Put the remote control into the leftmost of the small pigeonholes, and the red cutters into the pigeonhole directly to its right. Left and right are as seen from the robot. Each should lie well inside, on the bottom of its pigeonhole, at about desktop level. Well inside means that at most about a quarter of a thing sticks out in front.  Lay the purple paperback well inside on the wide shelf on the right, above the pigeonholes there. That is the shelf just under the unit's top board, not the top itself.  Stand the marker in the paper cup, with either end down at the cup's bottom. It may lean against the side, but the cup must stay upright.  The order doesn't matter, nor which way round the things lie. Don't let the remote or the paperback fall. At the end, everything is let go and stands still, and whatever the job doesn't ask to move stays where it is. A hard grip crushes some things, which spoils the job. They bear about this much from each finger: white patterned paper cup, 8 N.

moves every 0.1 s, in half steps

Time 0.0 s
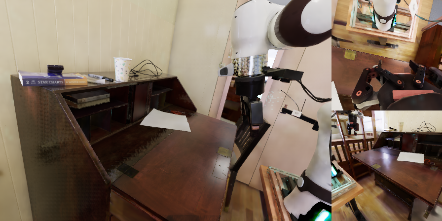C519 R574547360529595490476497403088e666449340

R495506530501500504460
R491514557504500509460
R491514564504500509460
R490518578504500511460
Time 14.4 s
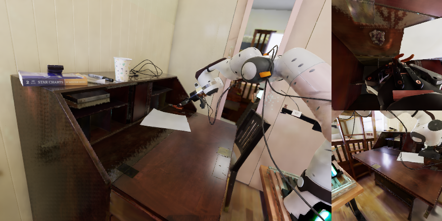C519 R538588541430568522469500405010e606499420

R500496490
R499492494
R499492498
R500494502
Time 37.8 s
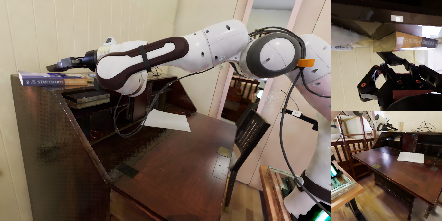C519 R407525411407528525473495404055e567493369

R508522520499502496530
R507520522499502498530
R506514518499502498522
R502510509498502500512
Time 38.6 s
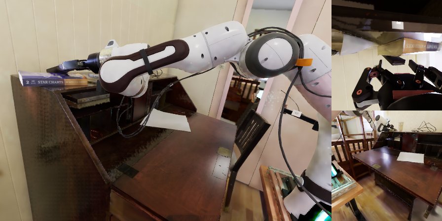C519 R408527414408529526472495404085e567493371

hold
hold
hold
hold
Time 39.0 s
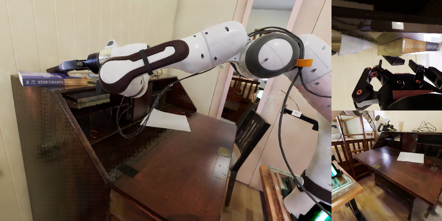C519 R408527413408529526472495404085e567493371

R496500501500508498500
R495502505499516494500
R490502500498524491500
R483502492496524491500
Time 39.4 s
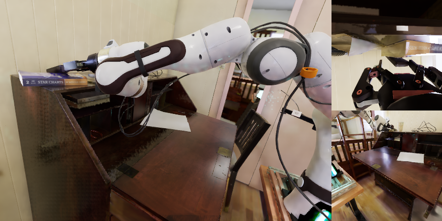C519 R409528416411532533464497407085e566493363

R479496483497518495500
R476504488499518496500
R478516497499522494500
R477524509500528490500
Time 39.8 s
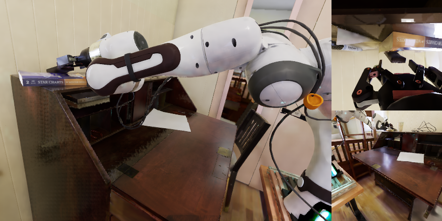C519 R408526414416535542454496411085e563497349

R476526507500528490500
R475530502500528490500
R476536505500526490500
R483536510500518492500
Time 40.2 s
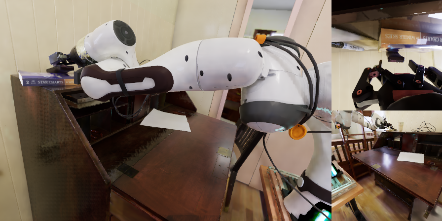C519 R406525413426539554440499420085e561507341

R488534516501510494500
R493532521499506496500
R496528524499504496500
R498524524497504493500
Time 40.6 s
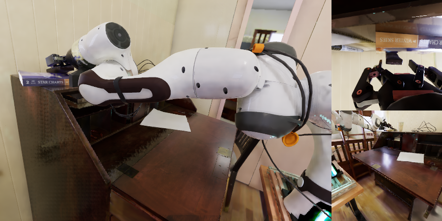C519 R405527412427538557438500421085e560511341

R498522524497502493500
R497516520
R497512514
R497508505
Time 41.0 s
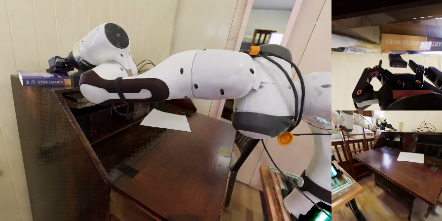C519 R405529415429540558437501422085e560512343

R497506497
R497504493
R499500494
hold
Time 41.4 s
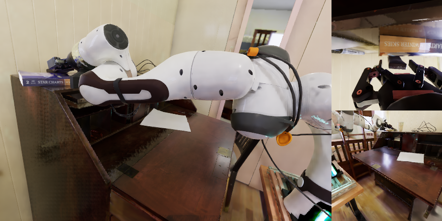C519 R404529415429541557438501422085e559512344

hold
R504498501
R504498501
R504498501
R504498501
R504498501
R504498501
R504498501
R503500503
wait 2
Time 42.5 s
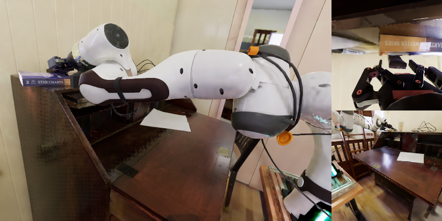C519 R404529415429541557438500422085e559512344

hold
hold
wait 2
R500498498502500500460
R500498498502500500460
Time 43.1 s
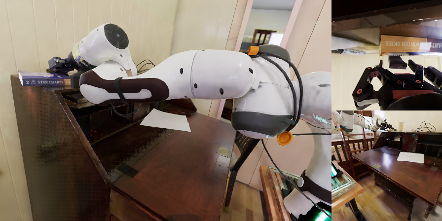C519 R405529415429541557438500422077e559512344

R500498498500500500460
R500498498500500500460
R500498498500500500460
R502500500500500500460
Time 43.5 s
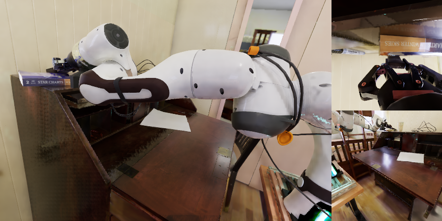C519 R405529415429541557438500422051e559512344

R500500500500500500460
R500500500500500500460
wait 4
R503484497
R507468496
R515448489
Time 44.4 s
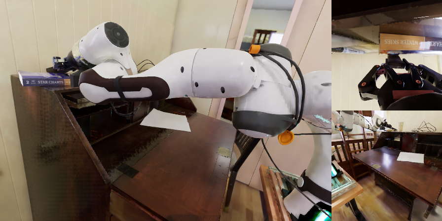C519 R405528415429541557438500422051e560511343

R520434484
R527428480
R534428479
R528450486
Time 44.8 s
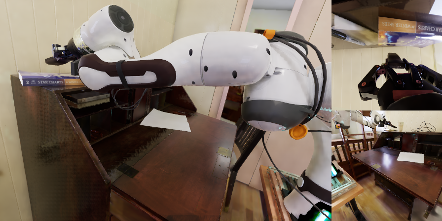C519 R407518411428540556438499421051e562504339

R522472495
R514490503
R508498508
R504498507
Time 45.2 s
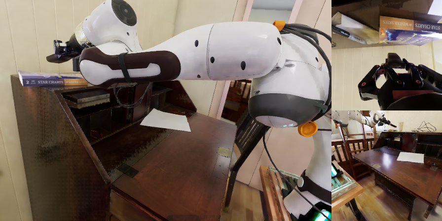C519 R410516410428541556438499422051e563501336

R503496505
R500494502
R500492502
R500494500
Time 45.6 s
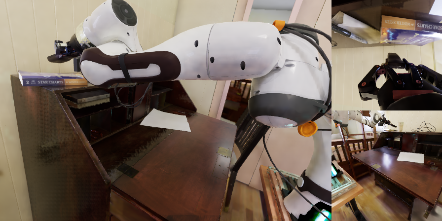C519 R410516411429541557438500422051e563501336

R498496500
hold
hold
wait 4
R524498485500494500490
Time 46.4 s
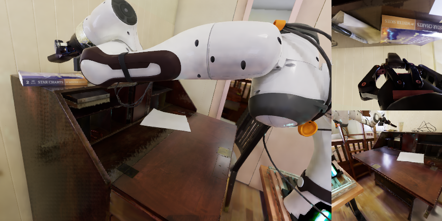C519 R410515411429541557438500422051e564500336

R550496471500488498490
R555498468499486498490
R574504458497484497490
R588508451495482497490
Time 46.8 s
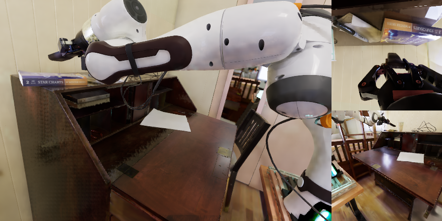C519 R415513407426541553442502418051e568492332

R601512448495480497490
R586514456493484496490
R591514454493482496490
R596512451495480497490
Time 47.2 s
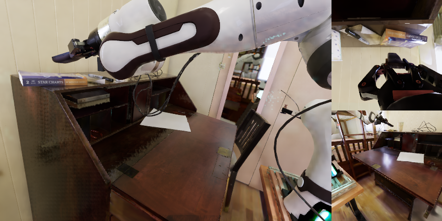C519 R425513401422543546449501414051e577479329

R604510448497478497490
R589510455497482497490
R591508452497482495490
R596506449497480495490
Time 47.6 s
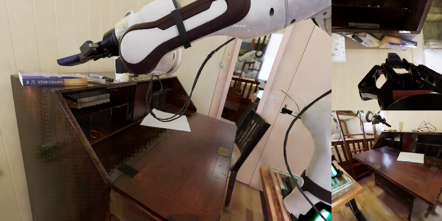C519 R435513396420545539457501410051e587466333

R605506445499478498490
R589506455499484498490
R591516455497484497490
R593526454497482495490
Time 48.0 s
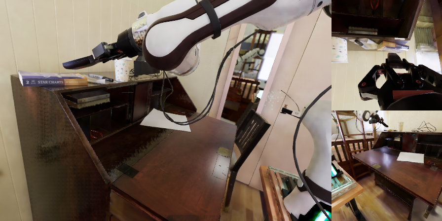C519 R446514390418548531465500406051e598457339

R598536451497480493490
R580528463499486496490
R572542474499488494490
R565558478497490493490
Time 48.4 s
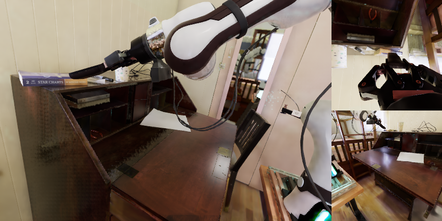C519 R455519383418552524473500404051e606452345

R563578478498492491490
R550562489497498493490
R536568494497502495490
R524574493496502493490
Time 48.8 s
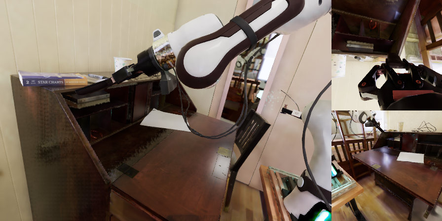C519 R461529381421557520477501403051e608450348

R519590496496504493490
R513576505495506495490
R508584510496508493490
R502590509497508493490
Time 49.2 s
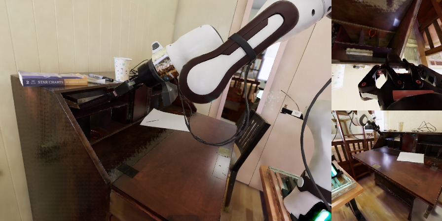C519 R464539380424562519477501403051e605452349

R501604506496508491490
R501586506497506495490
R496590509497506495490
R491592510497508495490
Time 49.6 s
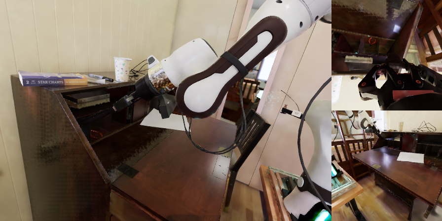C519 R465552379428567518476501403051e600454349

R489600512495508495490
R485580511497508497490
R463576516497506503490
R446574522499506506490
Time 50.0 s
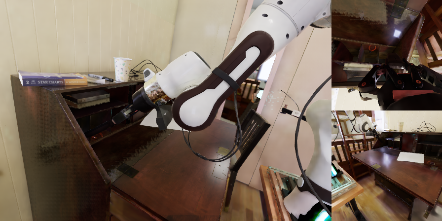C519 R464563379431570518476501403051e594458350

R432582525500506508490
R441568523500506508490
R431566525499506512490
R420562526499506514490
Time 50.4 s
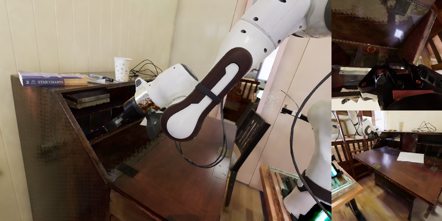C519 R457571382431570519475502403051e585465351

R416558527499506514490
R408554534500506516490
R402552534500504516490
R399546536500504516490
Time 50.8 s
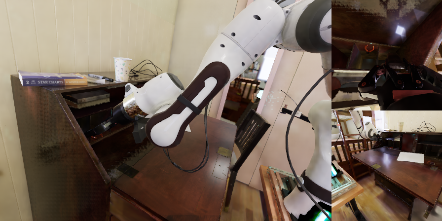C519 R448576385429567520475502403051e577473353

R396544539500504516490
R405540539499504514490
R412538535497504512490
R420540533496504509490
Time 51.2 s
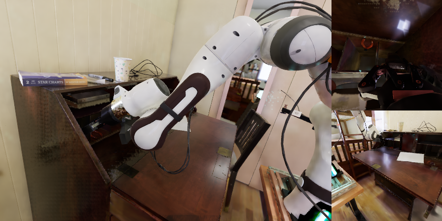C519 R435579390425563521475503403051e570484356

R425540532496504507490
R434550528497504505490
R443558526495504505490
R455570518495504505490
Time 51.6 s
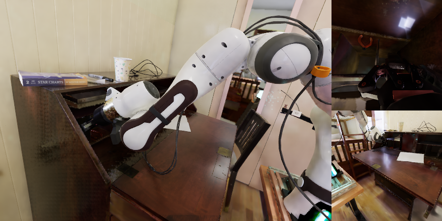C519 R427583394425562522474503403051e566492358

R466578513495504505490
R475578511497504505490
R480572508496504507490
R486570505497504505490
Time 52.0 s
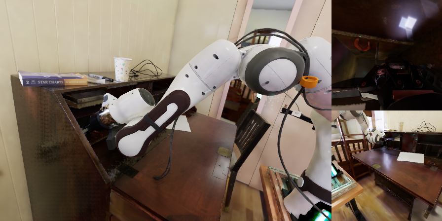C519 R424588395425562522474503403051e563498359

R492562506495504505490
R494558507495504505490
R494554507495504505490
R496554507495504505490
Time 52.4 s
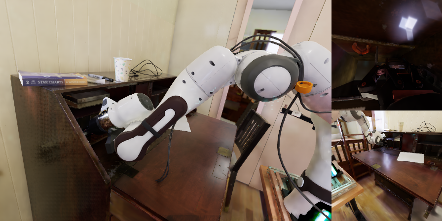C519 R423592395424561522474503403051e562502360

R497556505495504505490
R499556506497504505490
R499554504497504505490
R499548504495504505490
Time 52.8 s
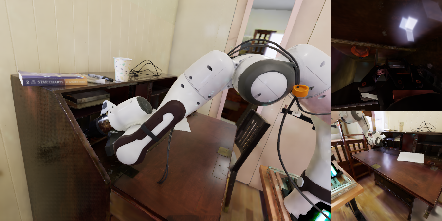C519 R423595395424561522474503403051e561505360

R499542504495504505490
R499538506495504503490
R501534504495504503490
R501534504495504503490
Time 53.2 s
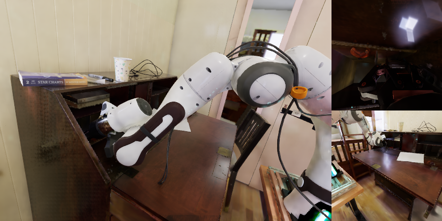C519 R422596395424561522474502403051e561506360

R501532504495504503490
R501530504
R501524504
R501516504
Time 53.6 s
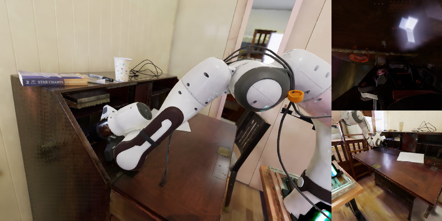C519 R423600395423560522473500404051e560509360

R501506502
R500496502
hold
hold
R500496498
R500496498
R500496498
R500496498
R500496498
R500496498
hold
R500496498
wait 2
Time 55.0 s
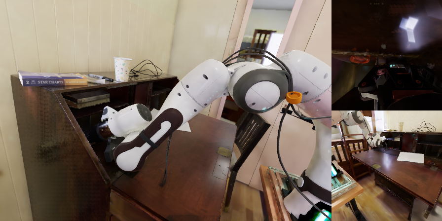C519 R422601396423560522473500404050e560510361

hold
hold
hold
hold
hold
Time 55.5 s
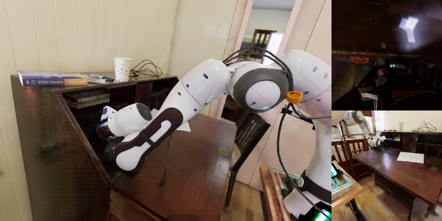C519 R422600396423560522473500404050e560510361

hold
hold
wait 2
R502502499500500500514
R502502499500500500510
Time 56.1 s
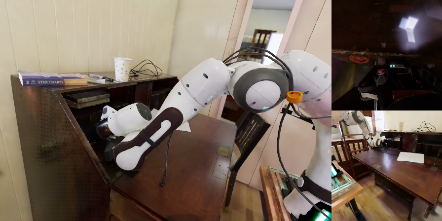C519 R422600396423560522473500404054e560510361

R502502499500500500510
R502502499
R504502499
R504502499
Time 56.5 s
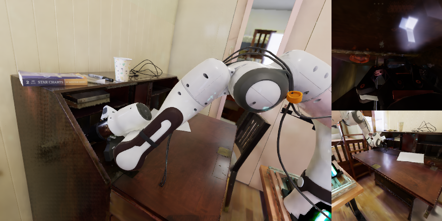C519 R422600395423560522473500404060e560510361

hold
hold
hold
hold
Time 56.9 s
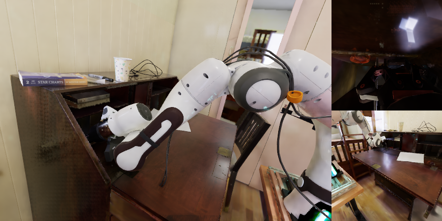C519 R423600395424561522473500404060e560509361

hold
R520478492
R543458483
R567436477
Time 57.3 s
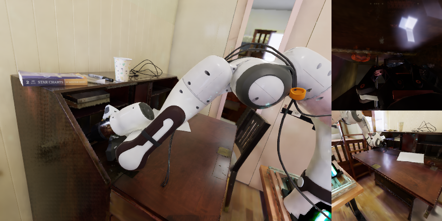C519 R425597394423560522473500404060e561505360

R585422471
R595404481499500494474
R598390492498502489474
R598376511499504485477
